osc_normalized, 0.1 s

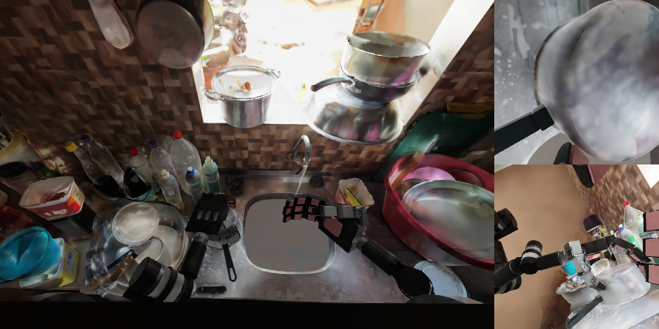R 453 -181 243, 62 50 60, 15 68 -72, 86, tips -30 89 164, 1 177 200, -2 203 177, -1 223 148. L 471 76 105, 32 -87 -39, -74 -48 47, 90, tips -49 -84 160, 17 -195 197, 13 -220 172, 10 -236 141. Base. Camera 113 -1 862, 66 1 -75, 1 -100 -1

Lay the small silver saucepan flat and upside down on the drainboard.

[0.000, 0.000, 0.000, 0.000, 0.000, 0.000, -0.46, 0.000, 0.000, 0.000, 0.000, 0.000, 0.000, 0.000, 0.000, 0.000, 0.000, 0.000, 0.000, -0.007, -0.001, -0.024, -0.010, 0.006, 0.006, -0.45, 0.000, 0.000, 0.000, 0.000, 0.000, 0.000, 0.000, 0.000, 0.000, 0.000, 0.000, 0.000, 0.000, 0.000, 0.000]
